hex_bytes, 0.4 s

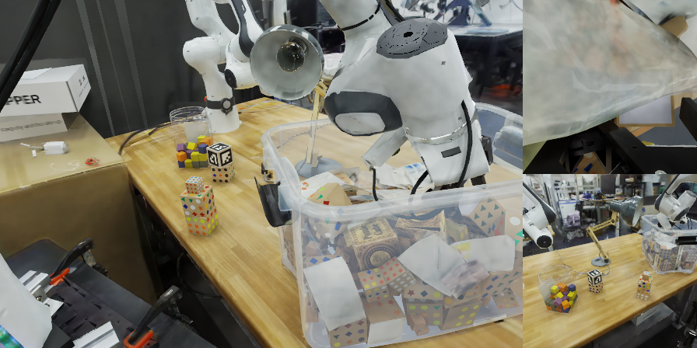R 337 328 464, 51 82 24, 70 -56 44, 66. Camera 490, -3 48 88, 100 7 0

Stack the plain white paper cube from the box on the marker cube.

8018068878008008003D5
